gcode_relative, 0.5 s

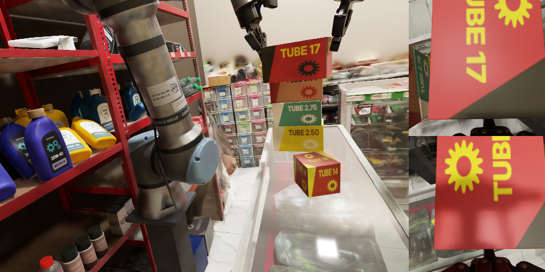R 254 -115 397, 7 26 -96, 96 -28 0, 0. L 313 88 396, -7 -26 -96, -96 27 0, 0. Camera -561 1 405, 89 35 -28, 32 -94 -15

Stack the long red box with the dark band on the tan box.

T1 G91 G1 X106.6 Y-0.7 Z25.0 A0.2 B-0.1 C4.2 S0.0
T2 G91 G1 X92.6 Y2.7 Z25.1 A0.1 B-0.3 C4.2 S0.3
